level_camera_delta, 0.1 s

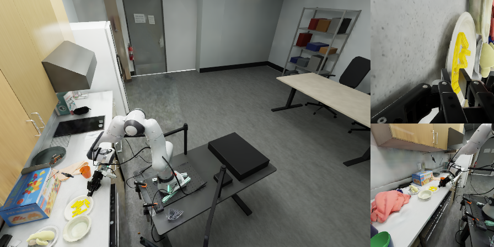R -673 1149 758, -27 51 -81, -18 -86 -48, 18. Camera 1377, 0 58 82, 100 0 0

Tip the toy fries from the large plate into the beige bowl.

R491509501502501501482
